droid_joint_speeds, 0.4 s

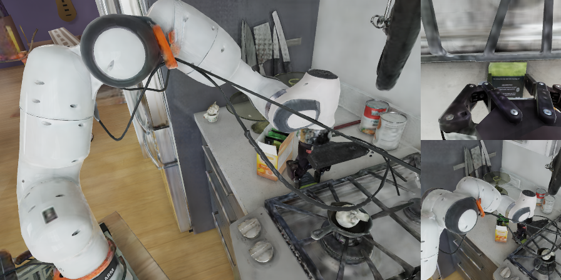R joints -3 24 -17 -109 11 133 -91, 594 -213 9, 0 0 -100, -90 44 0, 58. Camera 38 -491 576, 50 67 -55, 75 -65 -10

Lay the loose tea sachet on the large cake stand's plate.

[0.02, -0.13, -0.03, 0.05, -0.06, -0.18, 0.03, 0.78]
